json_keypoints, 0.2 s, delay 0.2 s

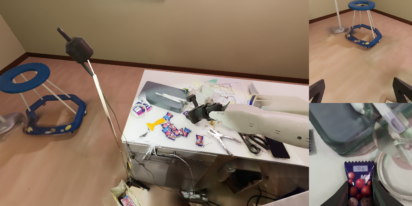R 456 -478 14, 61 -8 -79, -12 -99 0, 32. L 440 249 87, 93 0 -36, -1 -100 -2, 89. Base. Head -40 48. Camera 185 8 697, 51 -43 -74, -64 -76 0
{"right": {"points": [382.9, -468.8, 109.4, 458.9, -452.2, 14.4, 452.5, -503.7, 14.5]}, "left": {"points": [328.1, 249.2, 130.9, 439.2, 194.0, 86.2, 440.7, 303.3, 88.5]}, "base": [0.0, 0.0, 0.000], "head": [-0.703, 0.840]}

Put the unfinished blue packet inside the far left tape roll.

{"right": {"points": [385.6, -470.2, 135.4, 461.9, -456.5, 41.2, 456.7, -500.6, 40.9]}, "base": [-0.2, -0.1, 0.000]}
